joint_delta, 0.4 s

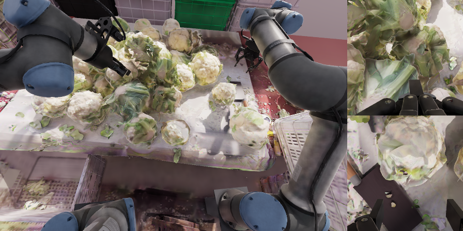R joints -98 -133 -53 -101 102 -145, 685 -481 170, -24 25 -94, 71 70 0, 70. L joints -83 -79 -109 -64 64 52, 503 120 344, 34 -40 -85, -77 -64 0, 0. Camera 70 2 757, 49 -9 -87, -9 -99 5

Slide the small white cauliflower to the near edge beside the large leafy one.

R500497483520500500500 L500500500500500500501
